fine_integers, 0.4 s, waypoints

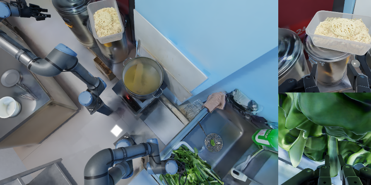R 216 -581 253, 10 -19 -98, -87 -50 1, 15. L 199 826 656, 81 -11 -58, -14 -99 0, 50. Camera 182 -223 1510, 16 19 -97, 77 -64 0
21563,-58096,25319,26096,-15145,2688,1475,19854,82642,65625,27281,-1938,14149,4964

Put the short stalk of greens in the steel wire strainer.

22913,-57506,31262,26085,-15142,2748,1431,19835,82657,65624,27291,-1947,14145,4982
